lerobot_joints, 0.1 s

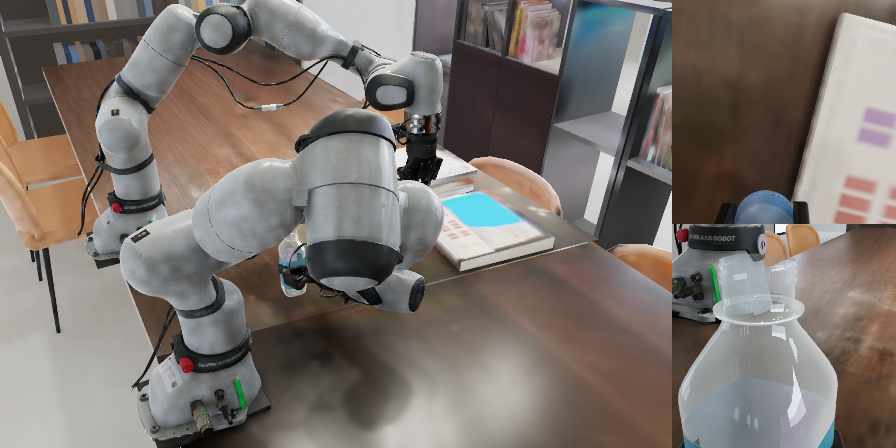R joints -78 51 60 -157 23 134 -144, 244 -91 77, -33 91 -24, 94 34 0, 59. L joints -16 39 -17 -85 9 124 -130, 631 -46 133, 1 -5 -100, 99 12 0, 30. Camera -182 -1075 838, 41 75 -52, 88 -48 0
{"right_j1.pos": -78.3, "right_j2.pos": 51.2, "right_j3.pos": 59.7, "right_j4.pos": -156.7, "right_j5.pos": 22.7, "right_j6.pos": 134.3, "right_j7.pos": -143.6, "right_grip.pos": 65, "left_j1.pos": -15.5, "left_j2.pos": 38.6, "left_j3.pos": -16.6, "left_j4.pos": -84.8, "left_j5.pos": 8.7, "left_j6.pos": 123.6, "left_j7.pos": -130.2, "left_grip.pos": 34}

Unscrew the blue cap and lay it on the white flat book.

{"right_j1.pos": -78.7, "right_j2.pos": 50.6, "right_j3.pos": 59.9, "right_j4.pos": -157.5, "right_j5.pos": 22.6, "right_j6.pos": 135.3, "right_j7.pos": -144.0, "right_grip.pos": 22, "left_j1.pos": -17.9, "left_j2.pos": 50.3, "left_j3.pos": -14.1, "left_j4.pos": -68.6, "left_j5.pos": 11.2, "left_j6.pos": 117.7, "left_j7.pos": -128.7, "left_grip.pos": 0}
